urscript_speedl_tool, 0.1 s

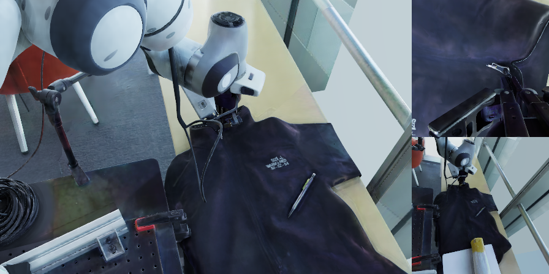R 53 811 653, 2 100 1, -43 0 90, 6. Camera 867, 0 80 60, 100 0 0

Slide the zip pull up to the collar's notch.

speedl(in_tool([-0.002, 0.016, -0.001, 0.00, 0.00, 0.00]), a=5)
rq_move(254)
